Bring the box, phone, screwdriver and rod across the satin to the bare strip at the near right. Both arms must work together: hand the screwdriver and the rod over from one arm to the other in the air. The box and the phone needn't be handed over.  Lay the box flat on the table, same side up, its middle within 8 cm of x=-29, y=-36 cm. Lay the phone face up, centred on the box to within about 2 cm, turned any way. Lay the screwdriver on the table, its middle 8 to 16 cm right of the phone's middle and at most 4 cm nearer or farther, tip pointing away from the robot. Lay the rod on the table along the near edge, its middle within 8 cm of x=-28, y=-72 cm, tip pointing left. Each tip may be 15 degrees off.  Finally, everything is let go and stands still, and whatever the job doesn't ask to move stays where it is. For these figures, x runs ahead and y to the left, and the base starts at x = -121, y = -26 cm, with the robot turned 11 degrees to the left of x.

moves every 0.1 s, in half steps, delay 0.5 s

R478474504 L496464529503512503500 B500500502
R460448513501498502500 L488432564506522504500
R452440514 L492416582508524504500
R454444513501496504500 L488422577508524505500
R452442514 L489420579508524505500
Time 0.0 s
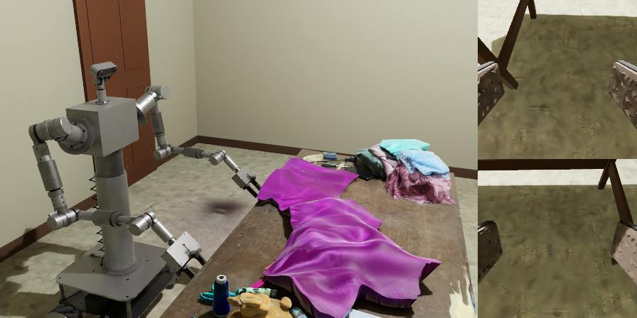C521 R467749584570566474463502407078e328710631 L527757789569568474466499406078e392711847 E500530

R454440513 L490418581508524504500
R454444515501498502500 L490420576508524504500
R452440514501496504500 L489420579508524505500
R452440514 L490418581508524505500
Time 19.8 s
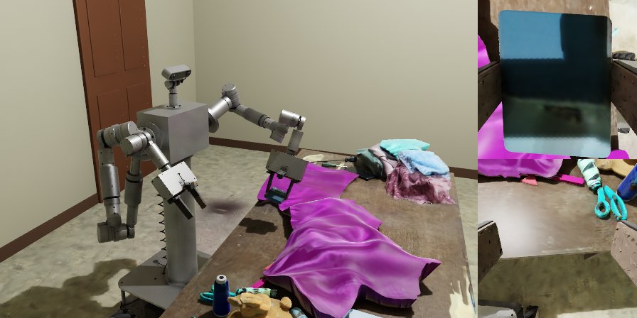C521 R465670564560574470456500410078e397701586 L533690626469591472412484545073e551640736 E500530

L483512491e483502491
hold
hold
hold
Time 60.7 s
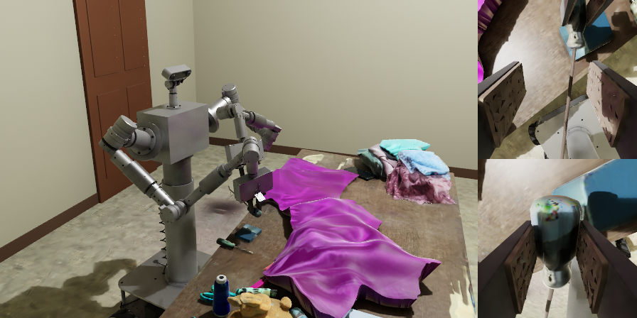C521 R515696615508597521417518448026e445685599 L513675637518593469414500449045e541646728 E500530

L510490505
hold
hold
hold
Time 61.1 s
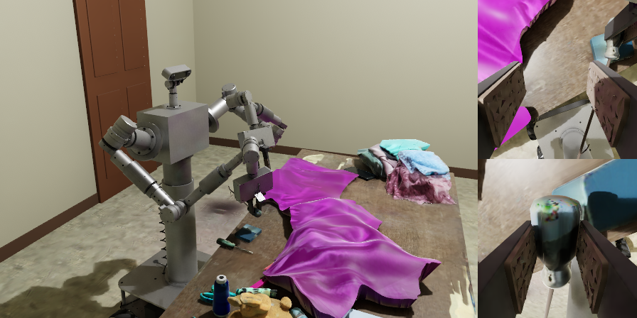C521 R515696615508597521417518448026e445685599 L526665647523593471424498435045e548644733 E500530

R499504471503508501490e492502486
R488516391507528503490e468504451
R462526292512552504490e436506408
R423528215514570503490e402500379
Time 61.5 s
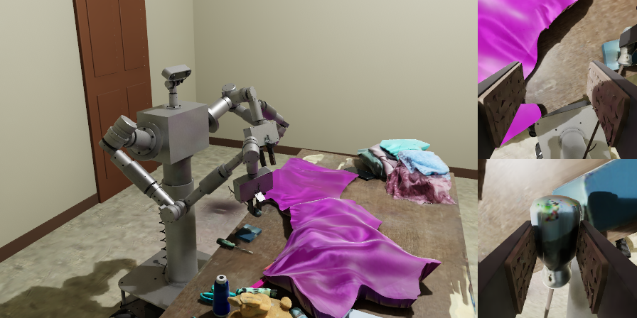C521 R516696615508597521417518448026e444685598 L530662650524593473428498431045e550643735 E500530

R382516184510576501490e380490369
R416506308504546500490e423490422
R401492322502544499490e420482429
R358474277500556496490e394468414
R350464289497554495490e394462421
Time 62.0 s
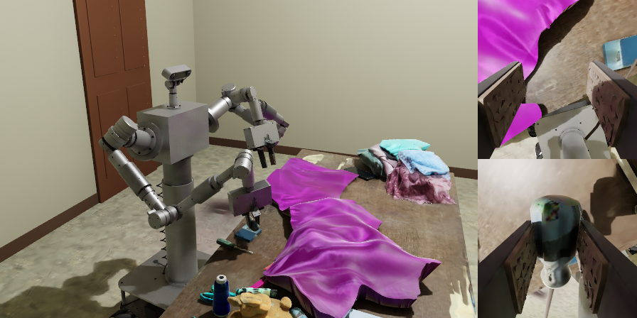C521 R511699586512596525406519471026e437685587 L531662651524593473428498431045e550643735 E500530

R399470374498532497490e432472452
R459484450497512499490e474486480
R492496491
hold
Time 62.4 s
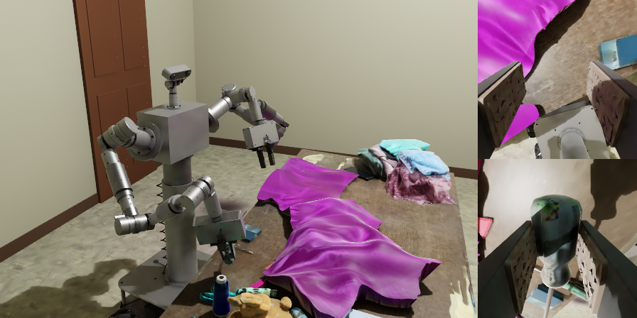C521 R488700537523595521403521512026e417682568 L530662650523593472427498431045e550643734 E500530

hold
hold
hold
hold
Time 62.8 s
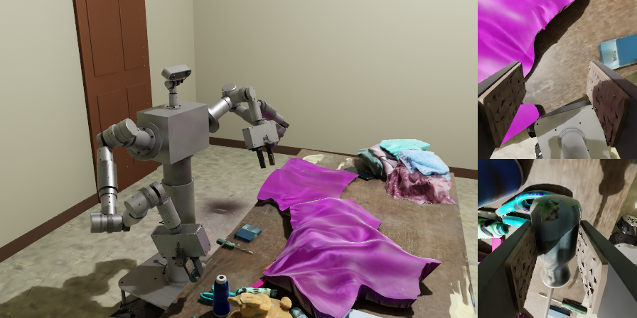C521 R469695513529595514408523533026e402677558 L529662649523593472427498432045e550643733 E500530

R471542459496502505490e474502495
R402616389488502512490e421504489
R372630376487504517490e409504489
R423566437494504510490e452500494
R484510489
hold
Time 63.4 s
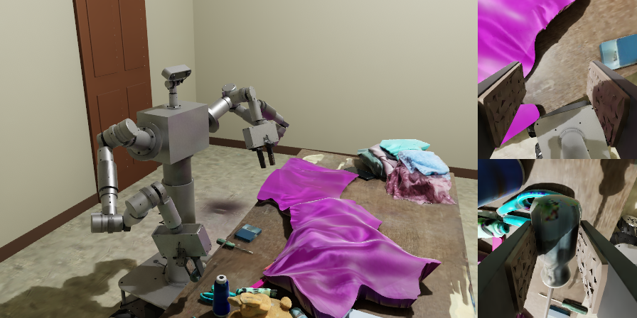C521 R469696512529595514408523532026e401678558 L530662649523593472427498431045e550643734 E500530

hold
hold
hold
hold
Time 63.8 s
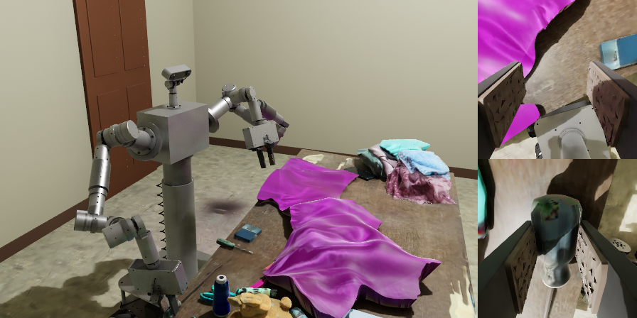C521 R451715495521598507407517532026e390678557 L529662649523593472427498432045e550643734 E500530

R500504500 L500500500500500500461
R501510502 L500500500500500500461
R501512502 L500500500500500500480
R500508500
R500506500
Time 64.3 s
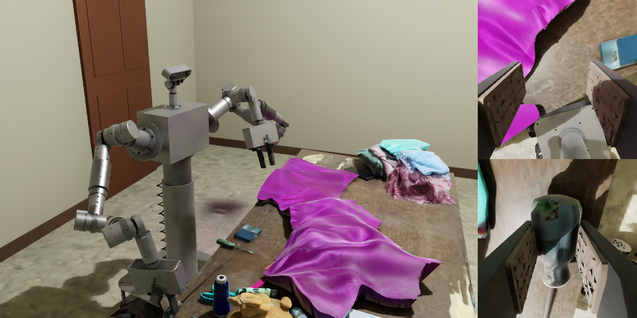C521 R452715495521597507407518532026e390678557 L529662649523593472427498432045e550643734 E500530

R500510500
R500500500
R500500500
R498504501
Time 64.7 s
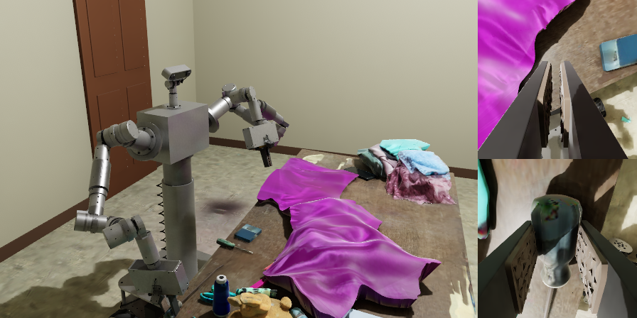C521 R452715495522597507407518532026e390679557 L529662649523593472427498432005e550643734 E500530

hold
R500502500500500500524
R500502500500500500524
R498502501500500500510
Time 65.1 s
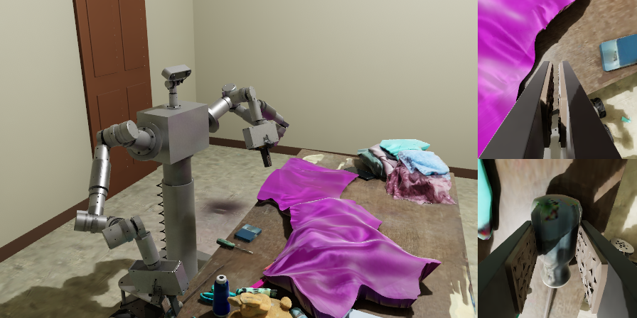C521 R453715494522597507407519532026e390679557 L529662649523593472427498432003e550643734 E500530

hold
hold
hold
R500464500
R500426500
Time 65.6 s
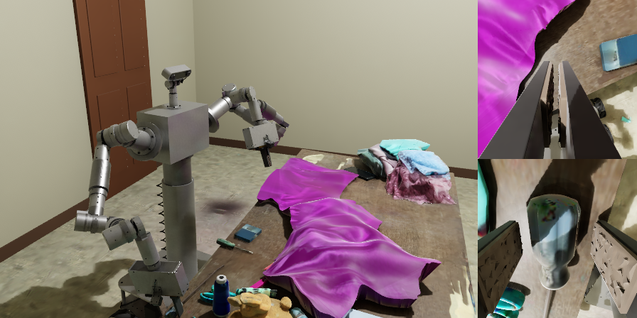C521 R452716494522597507407519532049e390679557 L529662649523593472427498432003e550643734 E500530

R501412497
R502412499
R502412499
R502410499
R501448497
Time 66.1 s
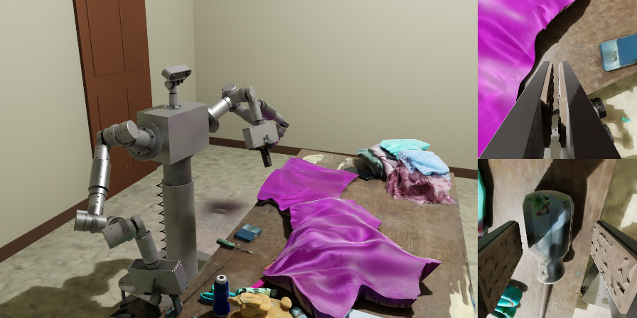C521 R452712495521597508407518532049e390677556 L529662649523593472427498432003e550643734 E500530

R501488497
hold
hold
hold
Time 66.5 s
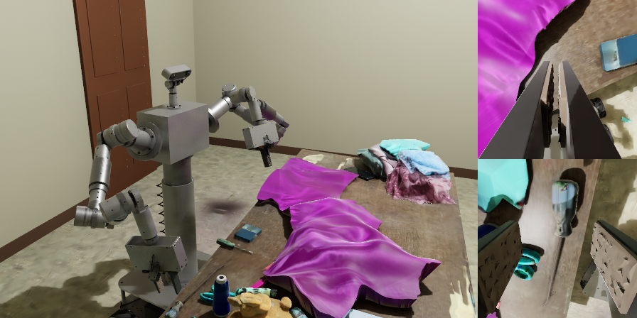C521 R452694495521597507407518532049e393670551 L529662649523593472427498432003e550643734 E500530

L539502502498488504500e510508513
L647512514490456511500e540528551
L784536555483416518500e568552601
L697530551489442513500e546538572
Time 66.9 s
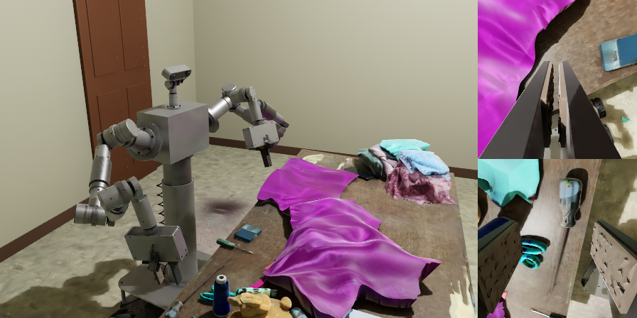C521 R453688494522597507407519531049e394667549 L529662649523593472427498431003e551643735 E500530

L739552608493430511500e546544596
L682540584492446507500e533532574
L748570676496424505500e537542613
L679548631495444503500e527530584
L726576735501422502500e527534619
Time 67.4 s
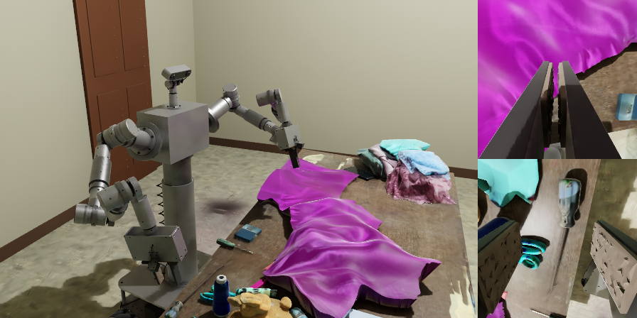C521 R453689494522597507407519531049e394667549 L564666655526593474457487411003e558649746 E500530

L648548661500448500500e516522581
L667564742506434499500e514522608
L666560783506428494500e509520620
L602542700508452498500e505512581
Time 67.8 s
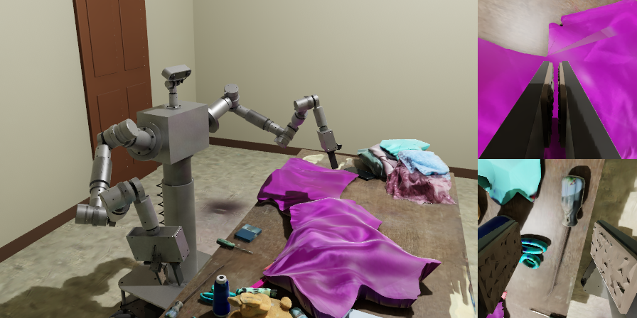C521 R453689495522597507407519531049e395667549 L610676681532593483504480402003e565656765 E500530

L540524604504478500500e499506540
L518506545500490500500e500502519
L507502516
hold
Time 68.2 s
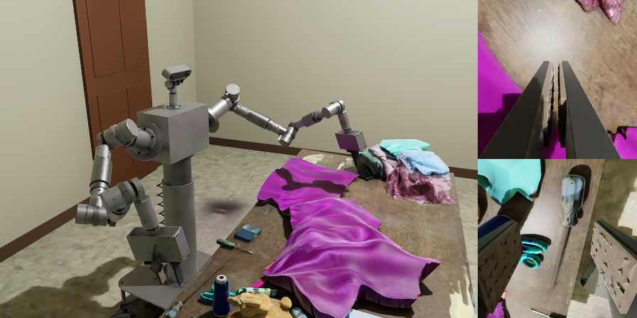C521 R453689495522597507407519531049e395667549 L647688725538593500548481415003e569661784 E500530

hold
hold
hold
L518520491
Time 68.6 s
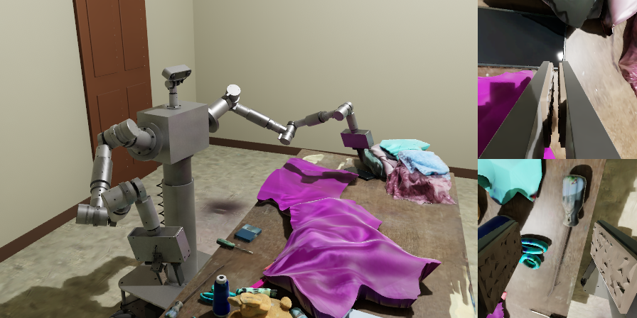C521 R454689495522597507407519531049e395667549 L657693749537592510563483424003e569663796 E500530

L538540482
L526526485
L526530485501502497500
L540542481
L527530486
L523526491
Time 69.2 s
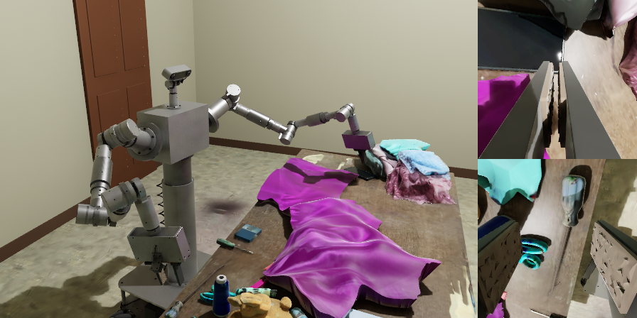C521 R454689495522597507407519531049e395667549 L659696748536593510564483425003e570662795 E500530

L534542494
L532546499
L526542505
L517532506
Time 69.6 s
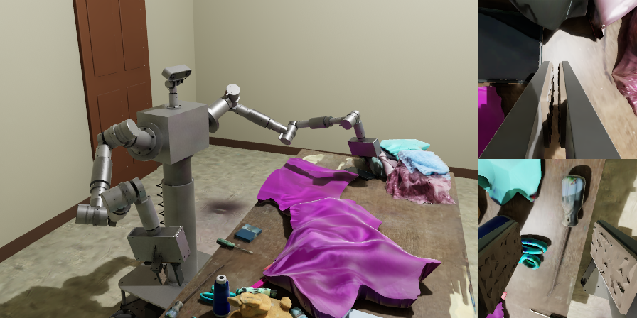C521 R454689495522597507407519531049e395667549 L666703744538592509563482424003e570661790 E500530

L509526504
L501514509
L492506514
L489502516
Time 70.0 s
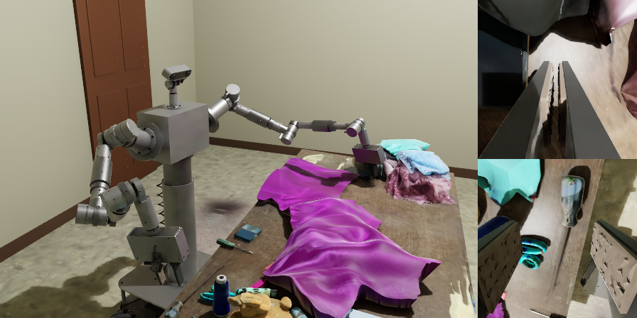C521 R454689495522597507407519531049e395667549 L672712744537592509563482424003e570660786 E500530

L488502519
L481504530
L475502536500502500500
L467504550
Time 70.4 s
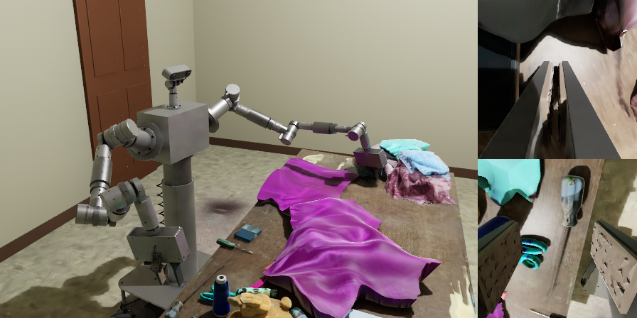C521 R454689495522597507407519531049e395667549 L674715744538592509562481424003e570660786 E500530

L459504560
L462506558
L464506557501498502500
L462504561
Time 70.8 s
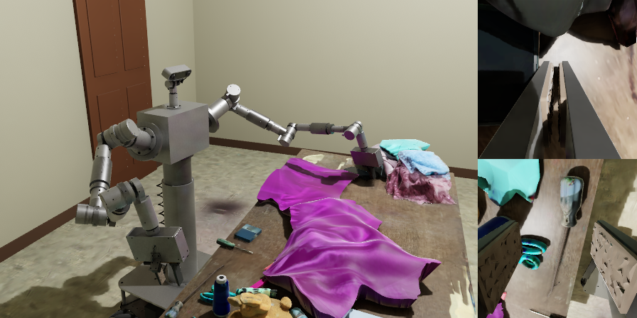C521 R453689495522597507407519531049e395667549 L670715747539592508561481423003e569664792 E500530

L458504563501496502500
L472504543
L474504542500496500500
L465502554
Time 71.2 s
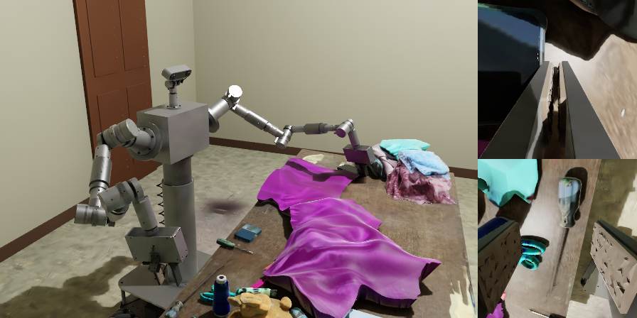C521 R453689495522597507407519531049e394667549 L663715757539592508560481422003e565671804 E500530

L459504564501496502500
L472504543
L472504543500496500500
L462502553500494500500
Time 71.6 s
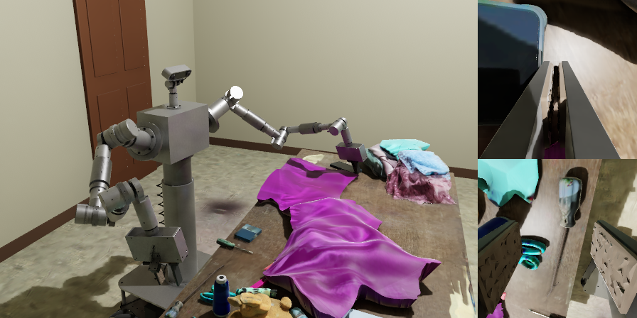C521 R453689495522597507407519531049e394667549 L656716767538592509562482424003e560675814 E500530

L459502560502494499500
L473504544
L472504543501496502500
L464500552500492500500
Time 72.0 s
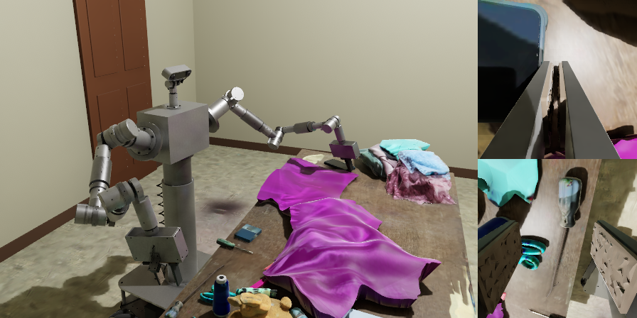C521 R453689495522597507407519531049e394667549 L649716777538592509563482425003e555678823 E500530

L457502561500492500500
L470504544
L470504544501494502500
L461502552500490500500
